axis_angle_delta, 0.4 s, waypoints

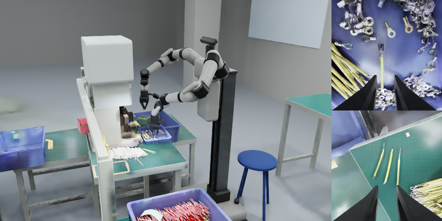R 359 -301 89, 1 -1 -100, 33 94 -1, 23. L 385 57 33, -2 0 -100, -93 37 2, 22. Camera 881 1718 824, -30 -89 -34, -95 32 0

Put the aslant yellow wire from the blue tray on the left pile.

right position: -0.2 0.1 0.0; rotation: 0.07 0.92 0.39 0.3; gripper: 2.4
left position: 0.1 -0.2 0.0; rotation: -0.35 -0.87 -0.35 0.9; gripper: 2.2
